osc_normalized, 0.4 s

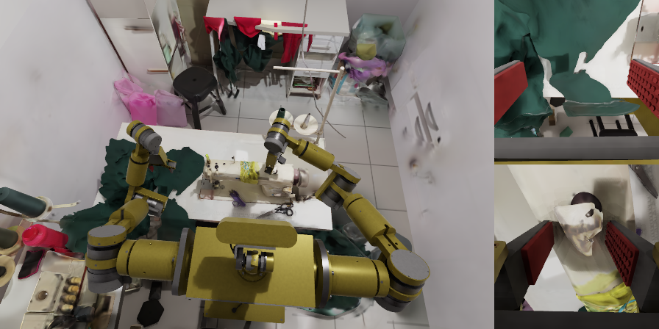R 459 -70 235, -1 0 -100, -93 36 1, 47. L 405 435 225, -2 2 -100, 2 -100 -2, 83. Camera -40 21 1326, 42 2 -91, 8 -100 1

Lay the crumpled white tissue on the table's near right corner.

[0.000, 0.000, 0.000, 0.000, 0.000, 0.000, 0.08, 0.000, 0.000, 0.000, 0.000, 0.000, 0.000, -1.00]
